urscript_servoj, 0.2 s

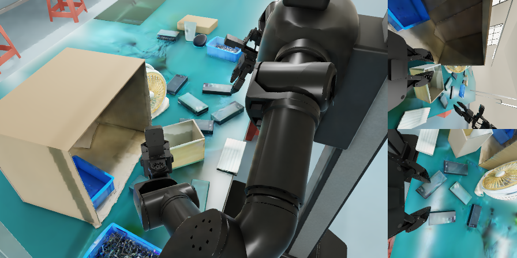R joints 33 -33 -29 -149 -39 89 9, 251 -340 116, 37 11 -92, 29 -96 0, 78. L joints 8 74 -33 -118 44 -9 -13, 371 137 181, 50 -79 -36, -84 -54 -1, 30. Camera 7 705 872, 27 -67 -69, -93 -38 0
servoj([0.5824, -0.5778, -0.5020, -2.6064, -0.6863, 1.5581, 0.1645]) # right
rq_move(39) # right
servoj([0.1471, 1.2952, -0.5846, -2.0599, 0.7717, -0.1512, -0.2189]) # left
rq_move(173) # left

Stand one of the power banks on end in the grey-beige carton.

servoj([0.4647, -0.7851, -0.3695, -2.4795, -1.0216, 1.5625, -0.0889]) # right
rq_move(37) # right
servoj([0.2272, 1.2575, -0.5889, -1.8349, 0.7572, -0.4744, -0.4044]) # left
